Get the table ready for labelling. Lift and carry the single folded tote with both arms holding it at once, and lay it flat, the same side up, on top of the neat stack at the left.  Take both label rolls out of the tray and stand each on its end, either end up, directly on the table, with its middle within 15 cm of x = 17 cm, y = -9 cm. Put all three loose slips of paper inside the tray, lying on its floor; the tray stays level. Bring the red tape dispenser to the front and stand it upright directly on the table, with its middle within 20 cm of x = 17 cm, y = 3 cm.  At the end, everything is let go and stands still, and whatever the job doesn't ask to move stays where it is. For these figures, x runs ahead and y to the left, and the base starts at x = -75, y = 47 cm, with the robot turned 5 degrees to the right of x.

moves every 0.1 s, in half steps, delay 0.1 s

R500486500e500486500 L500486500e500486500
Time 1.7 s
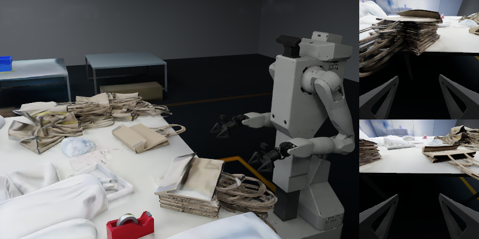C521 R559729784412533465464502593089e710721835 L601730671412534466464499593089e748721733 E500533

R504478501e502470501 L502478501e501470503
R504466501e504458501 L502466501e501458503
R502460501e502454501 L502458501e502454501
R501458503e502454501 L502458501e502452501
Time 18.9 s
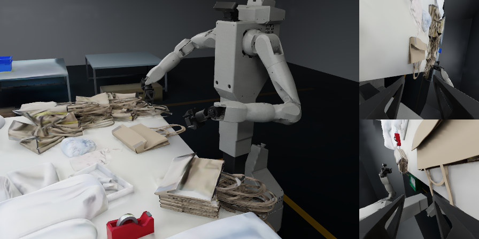C521 R450695854526547416486588545061e519609936 L509677707431547555464412530062e650665705 E500552

B514485505
B513485505
B513485505
B513485506
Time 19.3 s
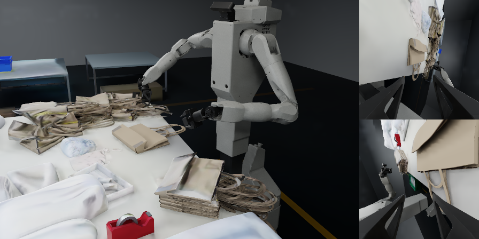C521 R445695854526547416486588545061e513609937 L505677707430547554464412530062e647665706 E500552

B513485505
B513485505
B513485505
B513485505
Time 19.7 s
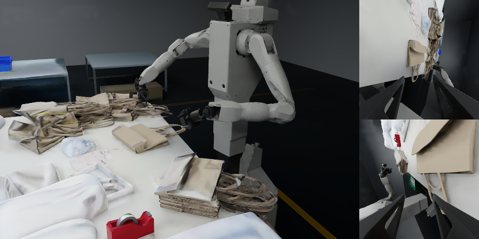C521 R440695853527547416485588545061e507609937 L502677707430547553463412529062e643665708 E500552

B513485506
B513485506
B513485505
B513485505
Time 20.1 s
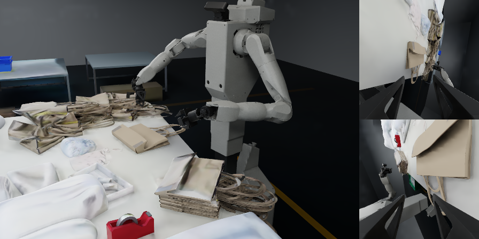C521 R435695852528547416485588544061e501609937 L499677707429547553463412529062e640665710 E500552

B513485505
B513485505
B513484506
B513484506
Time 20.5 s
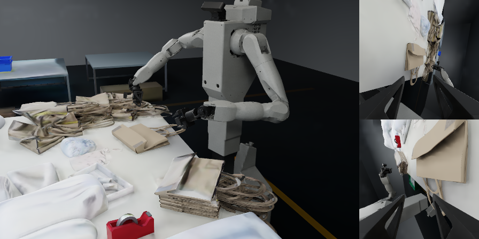C521 R429695852529547417484588544061e494609937 L494677707429547552463412529062e636665711 E500552

B513484506
B513485506
B513485505
B513485505
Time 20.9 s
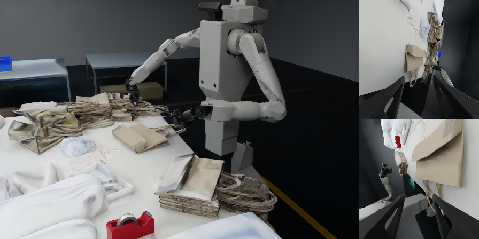C521 R424695851530547417484588544061e488609937 L491677707428547551462412528062e632665713 E500552

B513485505
B513485505
B513485505
B513485505
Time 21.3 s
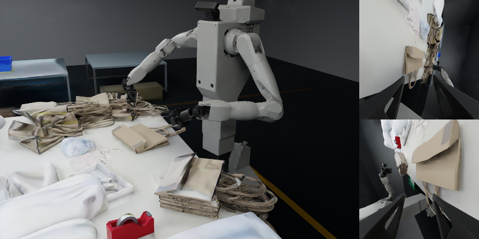C521 R419695850531547417483588544061e482609937 L487677707427547550462412528062e628665715 E500552

L499496502 B513485505
B513485506
B513485506
B513485505
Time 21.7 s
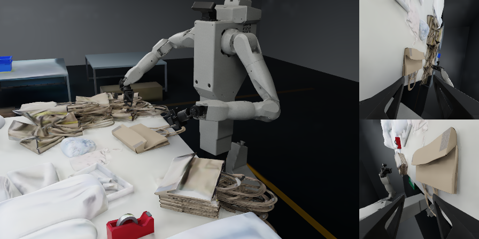C521 R414695850532547418483588544061e476609937 L484677707427547549462412527062e625665716 E500552

B513485505
B513484505
B513484505
B513484505
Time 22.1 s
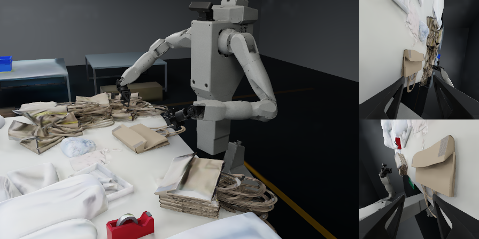C521 R408695849533547418482588544061e469609937 L480677707426547548461412527062e621665718 E500552

B510488504
B507492502
B504496501
hold
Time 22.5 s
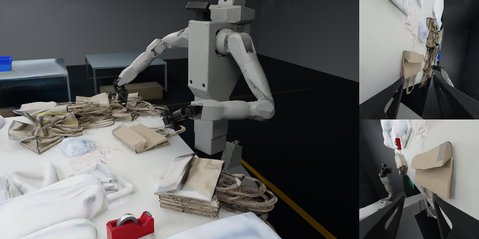C521 R405695848534547418482588543061e465609937 L477677707426547548461412527062e618665719 E500552

hold
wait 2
R500502500 L497508513500502500500
R498508499 L496518527500504500500
R497520495500502500500e485492490 L487544562502508501500e504492495
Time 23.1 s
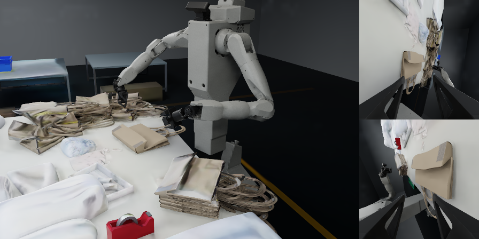C521 R405695848534547419482588544061e465610936 L477677708426547548461412527062e618666719 E500552

R492528494499506502500e485500487 L483564587502512501500e501494496
R485530493500506503500 L486582592498514496500
R472522487498506506500 L482574581498512499500
R480528483497506503500e494526482 L474570595502514501500e474512515
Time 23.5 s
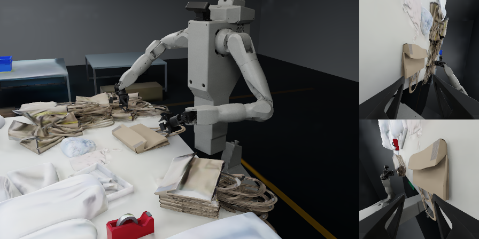C521 R403703847531548418483588544061e463613934 L473693725431548554463412531062e616667722 E500552

R495540488498506499500e490520481 L474574610504516501500e473506504
R488536493 L479574597501514498500
R475526490498506506500 L477566569497508500500
R481514485496506505500 L478544555499506502500e471498489
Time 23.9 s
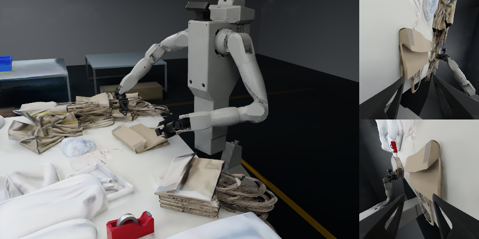C521 R403712847529548417485588546061e463618931 L469709745437548561466412534062e611670724 E500552

R493512489e488498490 L485528550502506501500e476486470
R497506495e485488493 L493506515
R489496501 L493496474
R474480497 L498496477
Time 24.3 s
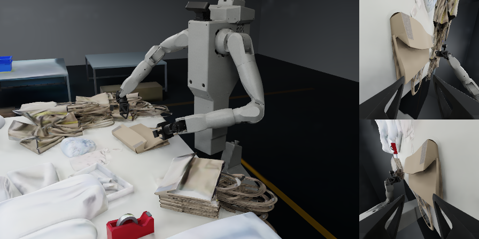C521 R404716845528547416487588545061e462621929 L467713754438546564468411533062e608670723 E500552

R486486499 L502498494
R494492501
R496494502
R497494500
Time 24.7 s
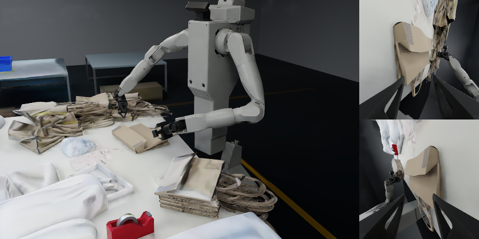C521 R402714845527547416485588544061e462620929 L467712752438546563469411534062e607670723 E500552

R499496502
R499496502
R500496500
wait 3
R500496500
hold
R500496500
R501506498 L497508503
R503516497 L498518506
R505538491 L496542515e484490482
R511558483498498499500e497542469 L492556522e475490480
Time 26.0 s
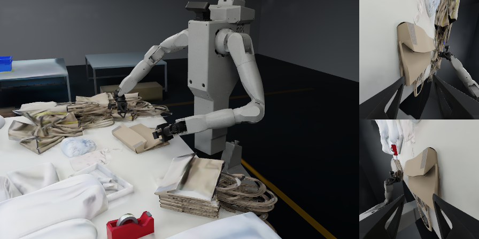C521 R401717846527548416484588545061e462623927 L467717754437546563468411533062e607670722 E500552

R516570477e496550461 L489566520
R509570476500496500500 L482562506
R500554472 L481556513
R501540467 L481544526e465502502
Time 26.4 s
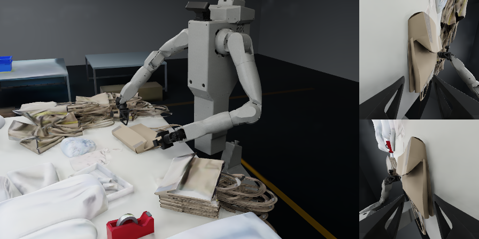C521 R404731843529549418484587546061e462631922 L466733755438548562467412535062e603670722 E500552

R510532472 L482530534e466498498
R515530479e495514481 L479518519
R519520474e493504486 L473506511
R513512475 L473508520
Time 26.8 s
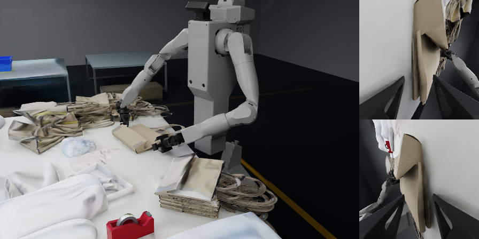C521 R408738839530547417485588545061e462636918 L464738761438546564468411534062e598671723 E500552

R511502468 L475506531
R521502463 L475504539e471502507
R532500459 L476502542e471500507
R530498460 L477500541
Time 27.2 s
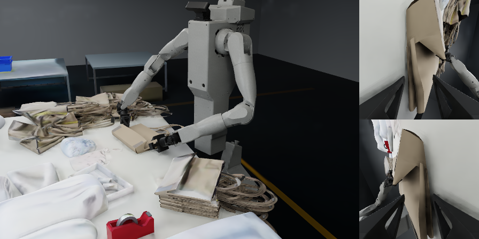C521 R409737833528548417483588545061e462636917 L459738766437546563469411534061e593672724 E500552

R526500475e493492499 L481500529
R519498480e488488498 L488500527
R516500487500496497460 L494500523501502498460
R511498486498496499460 L496500520501502498460
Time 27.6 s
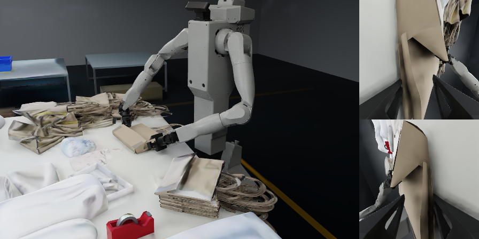C521 R411739832528549418483587546048e462636918 L457739767438548562467412535048e591673725 E500552

R511494486497498497460 L495492519503502503460
R509494486497500497467 L494488513503500503464
R507494488497500497468 L494488513503500503465
R509494486497500497468 L494486513503502503465
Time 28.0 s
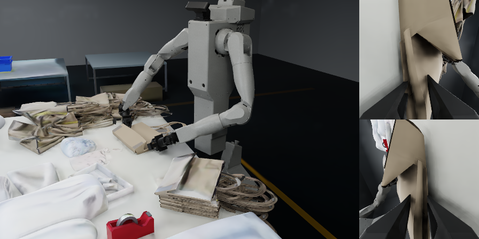C521 R412739832529549418483587546033e461636917 L457740768438548562467412535037e591673725 E500552

R507494488 L493488512
R507494488 L494488511
R506494489 L495490512
R508494491 L497490513
R508494491 L498490512
R508494491 L498490512
R508494491 L498490512
R508494491 L497490510
R508494491 L497490510
R508496491 L498490512
R508496491 L497490513
R509494489 L497490513
R508494491 L498490512
R506488492 L498484509
R504482495 L499476507
R503466497 L500460503
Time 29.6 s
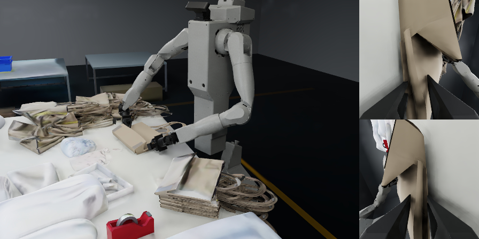C521 R411738832528549417483587546033e461634918 L456740767438548562467412535037e591673725 E500552

R500452500 L502446501
R504432501 L502428504
R505420504e479422537 L502416507
R504404501e475410539 L503404505
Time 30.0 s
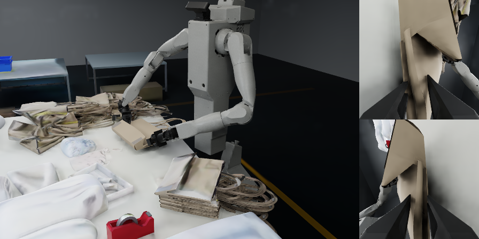C521 R411727831528548417484588545033e459626923 L456728767438548562467412535037e594671722 E500552

R504400498 L503398503
R507402485 L506402489e519476464
R515414479 L511412483e519472458
R522426464 L518426468
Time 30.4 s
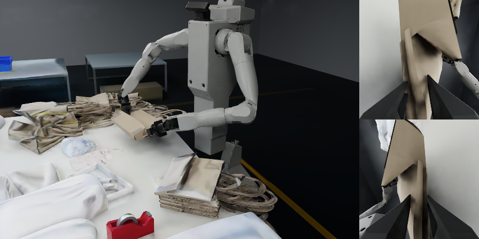C521 R412711829529549418484587546033e456612928 L457712765438548562467412534037e598668718 E500552

R522432451 L520432457
R529446436497500500490 L526444441
R534456427 L529454431502504501490
R538464417498500499490 L532460420
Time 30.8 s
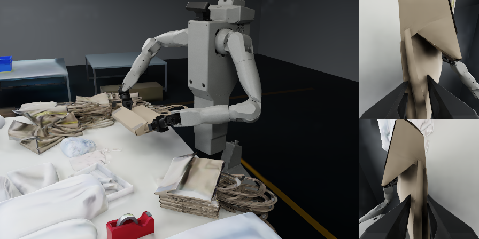C521 R417701819528549417484587546033e454607929 L461703754438548562467412535037e602663709 E500552

R537468411 L532464415502504501490e527448439
R537468406497500500490 L533466410e525444438
R539468405 L531464406
R539470405497502500490 L531464409500504500490
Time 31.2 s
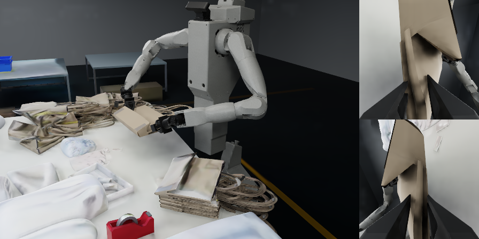C521 R422697804527549417485587546033e454611927 L466698739439548563467412535037e607656701 E500552

R537470406 L531466412
R537470406 L531466412502504501490
R537468406 L531466412e519436448
R537468406497502500490 L531466412e516432446
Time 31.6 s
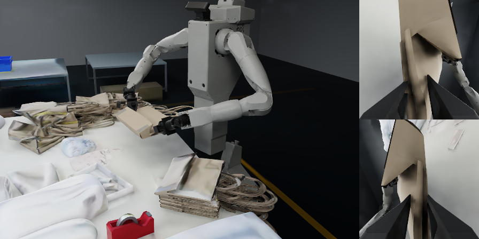C521 R429692785526549417485587547033e454622921 L473694719439547564468412535036e612646693 E500552

R535466404 L532460407500506500490
R538466401e517576452 L531460406
R535468404e522582445 L531464412
R538472407497502500490 L532468415e506408443
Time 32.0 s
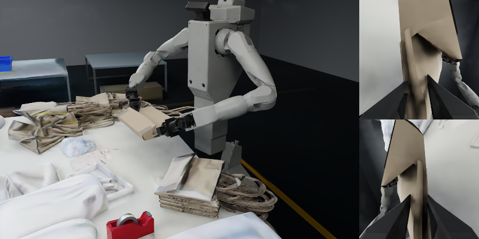C521 R435687768525549417485587547033e455633913 L478689702440547565469412535036e614636685 E500552

R544476409 L536466410500504500490e500394438
R536470418 L528460416499506502490e494396441
R532466427e525560445 L521454424497506503490e488398446
R529470446e532554459 L517458442497508503490e487414456
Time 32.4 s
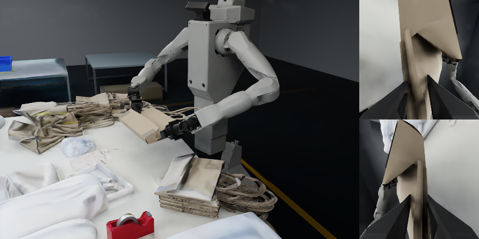C521 R439686756523550417485586548033e458643905 L482687691440547565468412534036e615625678 E500552

R533482460495500496490 L516464456499508502490e490428465
R529490477495500493490 L513472472499508502490e494448476
R519490490 L506474487e496468486
R508490494 L498476499
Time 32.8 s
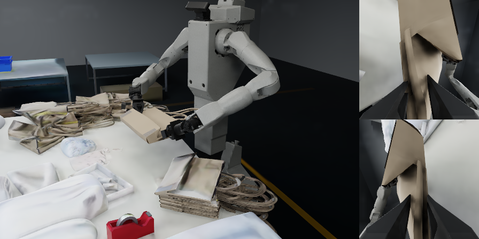C521 R442683750523549416486587547033e461650900 L485685684442548566469412536036e613617674 E500552

R504492495 L501486506
R503492497 L501488506
R503494497 L502488507
R503494497 L502490507
R503494497 L501488506
R503494497 L501488506
R503494497 L502490507
R503494497 L502492507
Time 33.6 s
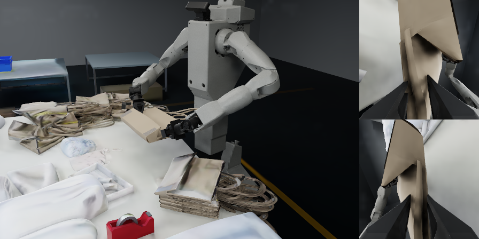C521 R442683750524548416486588546033e461650900 L485684684442548566470412537036e613616673 E500552

R501496498 L501492506
R501496498 L498492506
R501496498 L498492506
R501496498 L498494506
R501496498 L498492506
R501496498 L498492506
R501496498 L498492506
L498494506
L498492506
L496492505
L496492505 B500504496
L498492506 B500509492
L498494506 B501514489
L498494506 B500518489
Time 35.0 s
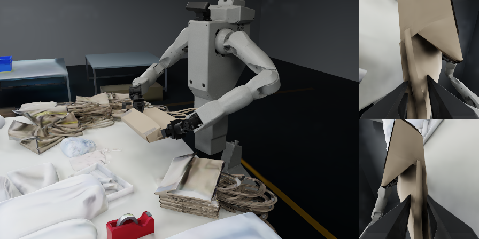C521 R443683750523548415487588546033e462650899 L485683683442548566470412537036e613615672 E500552

L496492505 B500519488
L496492505 B500520488
L496492505 B500520488
L498494506 B500520488
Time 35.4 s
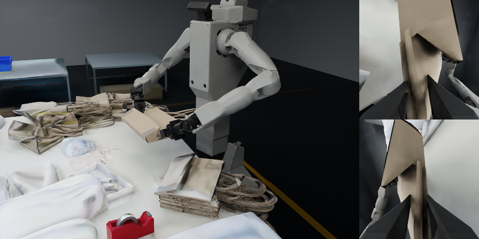C521 R444683749521548415488588546033e467650898 L484683681444548568471412538036e612615667 E500552

L496494505 B499520488
L496492505 B499520488
L496492505 B499520488
L498494506 B499520488
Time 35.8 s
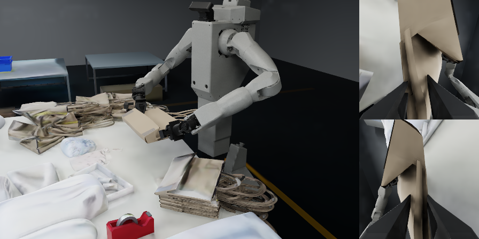C521 R445683748519548414489588547033e473650896 L484683679446548569472412538036e611615662 E500552

L498494506 B499520488
L496492505 B500520488
L497492505 B500519488
L497494505 B500519488
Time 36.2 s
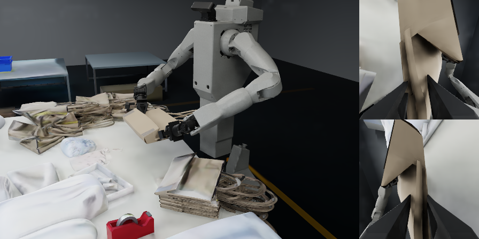C521 R447683747517548414490588547033e477650895 L484683677447548570473412539036e611615657 E500552

L497494508 B499519488
L497494508 B499520488
L497492505 B499520488
L497492505 B499520488
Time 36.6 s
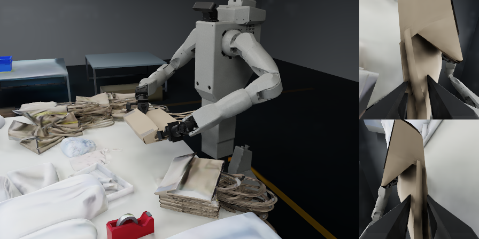C521 R448683746515548413491588547033e482650893 L484683675449548572474412540036e610615652 E500552

L497494505 B500520488
L497494505 B500520488
L497494505 B500520488
L497494505 B499520488
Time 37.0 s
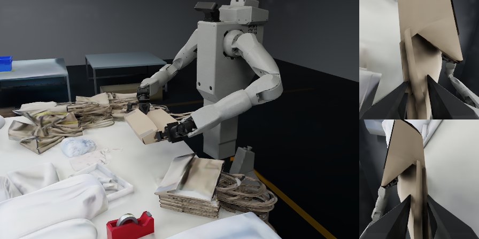C521 R450683745513548413493588547033e488650891 L483683673451548573475412540036e609615647 E500552

L497494505 B499520488
L496494507 B499519488
L496494507 B499519488
L497492505 B499519488
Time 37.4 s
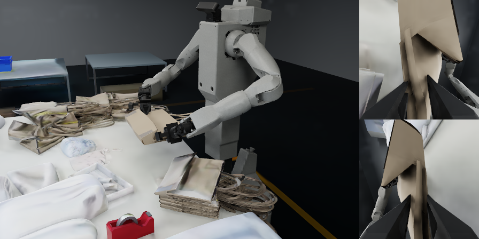C521 R451683744510548413494588547033e493650889 L483683671453548574476412541036e608615641 E500552

L497492505 B499520487
L496494507 B499520487
L499494506 B500520488
L497494505 B500520488
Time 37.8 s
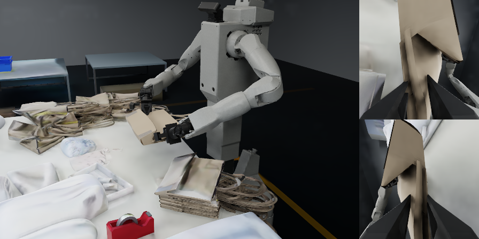C521 R452683743508548412495588547033e499650887 L482683670455548576477412542036e606615636 E500552

L496494507 B500520488
L497494505 B499520488
L497494505 B499520488
L496494507 B499519488
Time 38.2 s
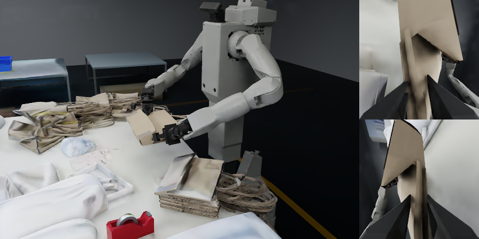C521 R453683742506548412496588548033e503650884 L481683668457548577478412542036e605615632 E500552

L496494507 B499519488
L497494505 B499519488
L497494505 B499519488
L496494507 B499520488
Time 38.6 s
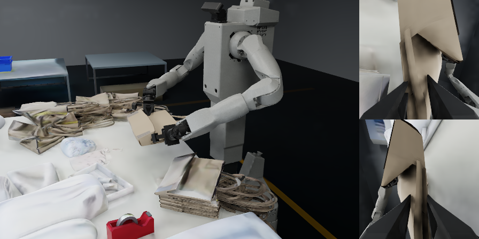C521 R455683741503548412498588548033e508650882 L481683666459548578479412543036e603615626 E500552

L497494505 B499520488
L497494505 B499520488
L497494507 B499520488
L497494505 B500520488
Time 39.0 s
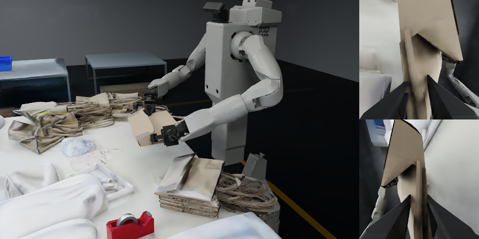C521 R456683739501548412499588548033e513650879 L480683664461548579480412543036e601615621 E500552

L498494505 B500519488
L498494505 B500519488
L497494507 B499519488
L498494506 B499520488
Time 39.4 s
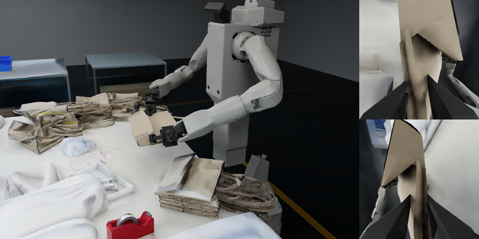C521 R457683738499548412500588548033e517650877 L480683662463548580481412544036e600615617 E500552

L498494506 B499520488
L498494506 B499520488
L498494506 B499520488
L498494506 B499519488
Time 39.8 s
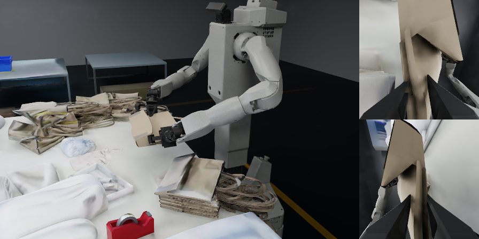C521 R459683737496548412501588548033e523650874 L479683660465548581483412544036e597615611 E500552

L497494507 B499519488
L498494506 B499519488
L498494506 B499519488
L498494506 B499520488
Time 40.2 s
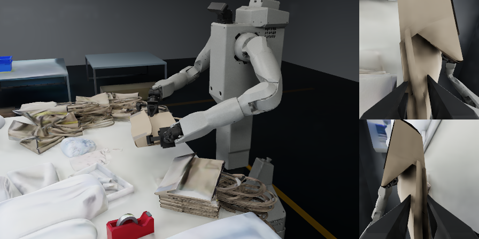C521 R460683736494548412503588548032e527650871 L478683659467547582484412545036e595615607 E500552

L497494508 B500520488
L498494506 B500520488
L498494506 B500520488
L500494506 B500520488
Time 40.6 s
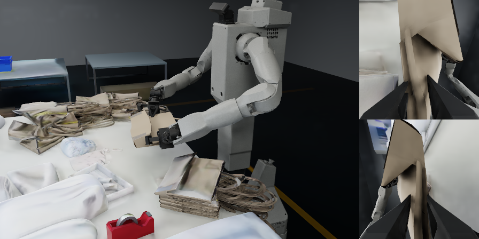C521 R461683734492548412504588547032e532650868 L477683657469547582485412545036e593615602 E500552

L498494506 B500519488
L498494506 B501519488
L498494506 B501519488
L498494506 B501519488
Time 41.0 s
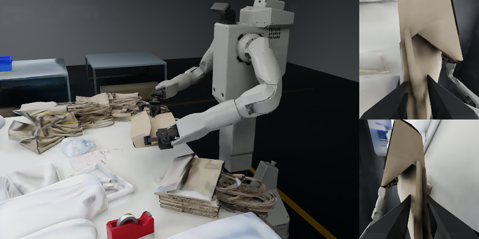C521 R462683733490548413505588547032e537650864 L476683655471547583486412545036e591615597 E500552

L498494506 B501520488
L498494506 B501520488
L498494506 B501520488
L498494506 B501520488
